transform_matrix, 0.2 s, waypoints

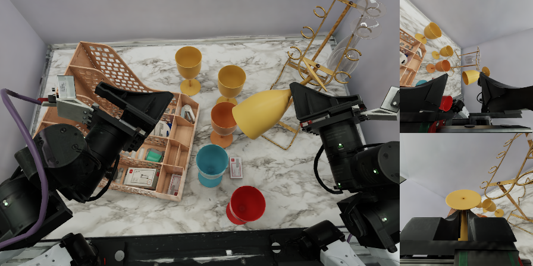R 280 -213 382, 98 13 13, 18 -62 -77, 10. L 252 65 386, 89 -42 -18, -3 -44 90, 86. Camera 17 -9 797, 40 -1 -92, -5 -100 -1
right matrix: 0.016 0.185 0.983 0.280 -0.778 -0.615 0.129 -0.213 0.629 -0.766 0.133 0.382; gripper: 0.010
left matrix: 0.451 -0.029 0.892 0.252 0.796 -0.439 -0.417 0.065 0.404 0.898 -0.175 0.386; gripper: 0.086

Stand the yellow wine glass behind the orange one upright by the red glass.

right matrix: -0.026 0.105 0.994 0.298 -0.874 -0.485 0.029 -0.192 0.485 -0.868 0.105 0.397; gripper: 0.000
left matrix: 0.435 -0.030 0.900 0.248 0.861 -0.279 -0.425 0.074 0.264 0.960 -0.095 0.406; gripper: 0.087
